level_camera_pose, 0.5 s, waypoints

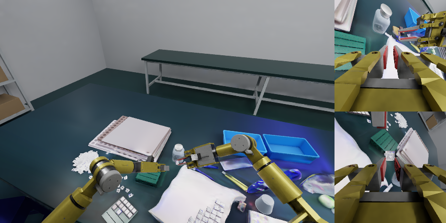R 70 678 550, -72 64 27, -17 -54 83, 19. L -11 665 500, 61 64 46, 79 -51 -34, 12. Base. Camera 809, 0 55 83, 100 0 0
R518669387428564527483446583019 L497666375561564546579449466012 B500500500

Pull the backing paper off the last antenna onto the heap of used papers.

R509668392422553533496443582005 L503670381562563547579447467014
